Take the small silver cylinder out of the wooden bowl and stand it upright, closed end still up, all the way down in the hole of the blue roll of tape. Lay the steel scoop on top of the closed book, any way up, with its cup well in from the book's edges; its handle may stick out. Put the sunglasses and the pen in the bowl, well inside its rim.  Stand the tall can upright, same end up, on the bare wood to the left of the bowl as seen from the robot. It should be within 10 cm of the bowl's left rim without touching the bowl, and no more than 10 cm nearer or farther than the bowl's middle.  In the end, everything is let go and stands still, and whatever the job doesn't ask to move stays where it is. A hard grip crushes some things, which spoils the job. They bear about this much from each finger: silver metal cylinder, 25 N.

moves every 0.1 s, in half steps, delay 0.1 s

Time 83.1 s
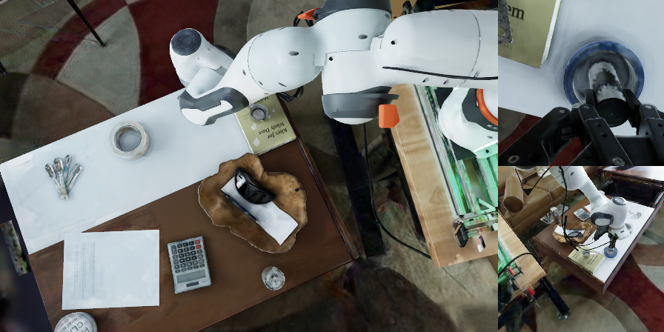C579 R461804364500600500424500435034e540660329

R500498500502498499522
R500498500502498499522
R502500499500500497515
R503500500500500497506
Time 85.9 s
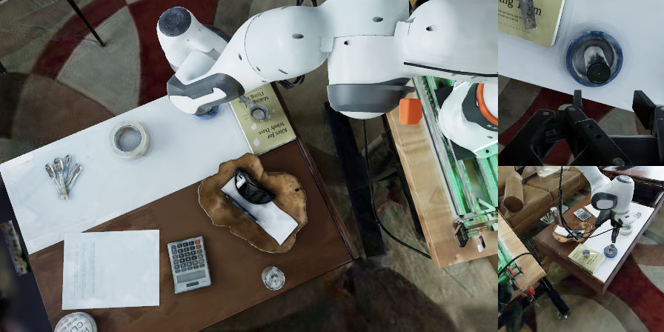C579 R460781365501600501424501435056e539640325

R510502496
R503506497
R497508500
R493506504
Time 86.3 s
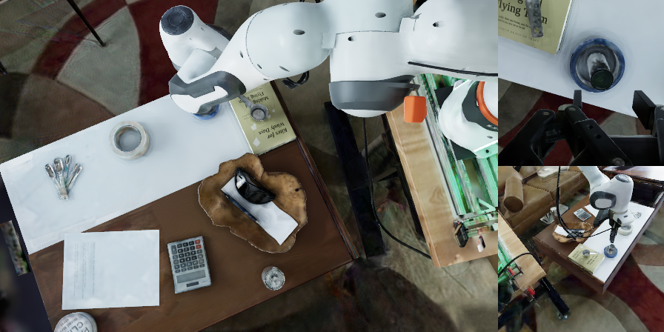C579 R462781364502600500425501434056e540638325

R491504505
R492504507
R494504505
R495506504
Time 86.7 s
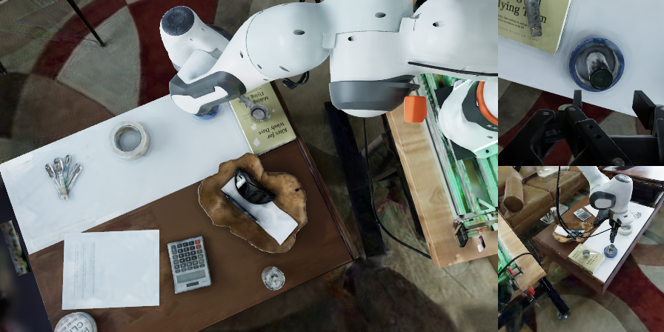C579 R462781364501600500425501434056e540638325

R496506501
R496506501
R496504501
R496504501
R496504501
R496504501
R496504501
R496504501
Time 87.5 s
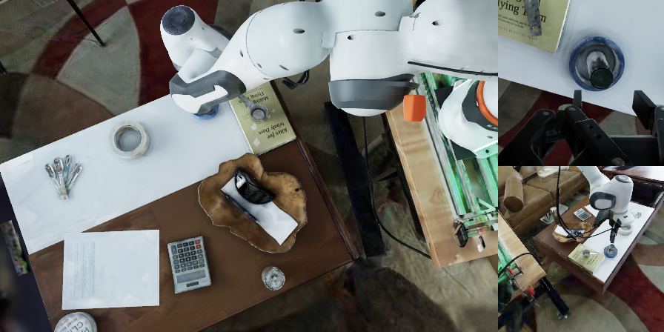C579 R462781364501600500424501434056e540638325

R496502501
hold
hold
hold
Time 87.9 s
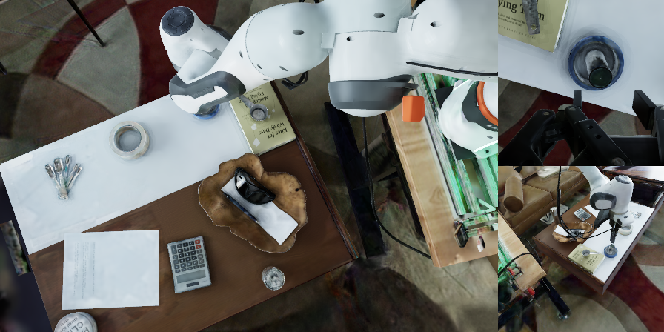C579 R461781364501600500425501434056e540639325

hold
hold
hold
hold
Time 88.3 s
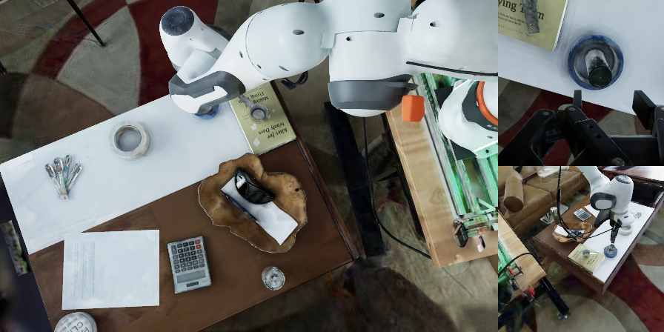C579 R461781364501600500425501434056e540639325

done
